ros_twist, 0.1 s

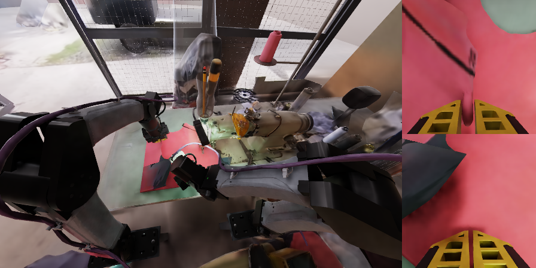R 218 35 28, 52 36 -77, 57 -82 0, 0. L 376 121 64, 19 -8 -98, 23 -97 12, 8. Camera 13 7 561, 59 -13 -80, -15 -99 5

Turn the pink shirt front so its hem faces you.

right_twist: {linear: {x: 0.002, y: 0.005, z: -0.005}, angular: {x: 0.00, y: 0.00, z: 0.00}}
right_gripper: {position: 0.000}
left_twist: {linear: {x: -0.001, y: 0.040, z: 0.047}, angular: {x: -0.05, y: 0.13, z: -0.08}}
left_gripper: {position: 0.000}
